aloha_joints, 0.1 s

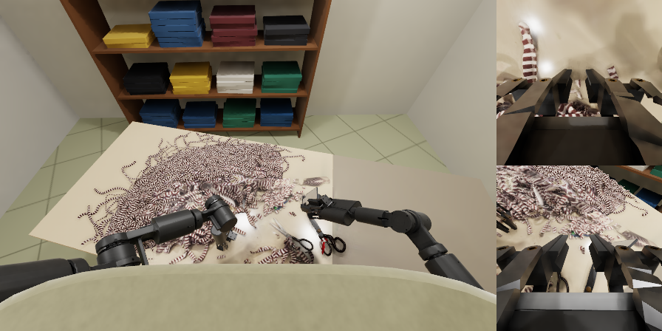R joints -90 64 77 -93 53 49 -40, 544 -224 176, 53 49 -69, 67 -74 -1, 31. L joints -115 -112 149 -32 -13 62 54, 452 111 18, 0 -2 -100, -94 33 0, 21. Torso joints 337. Base. Camera 120 0 944, 64 2 -77, 0 -100 -2
[-2.003, -1.946, 2.600, -0.555, -0.228, 1.085, 0.949, 0.27, -1.567, 1.116, 1.342, -1.628, 0.932, 0.855, -0.701, 0.40, 0.337, 0.000, 0.000, 0.000]

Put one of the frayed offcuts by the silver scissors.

[-2.006, -1.952, 2.598, -0.535, -0.228, 1.071, 0.952, 0.28, -1.567, 1.116, 1.342, -1.628, 0.932, 0.855, -0.701, 0.41, 0.337, 0.000, 0.000, 0.000]
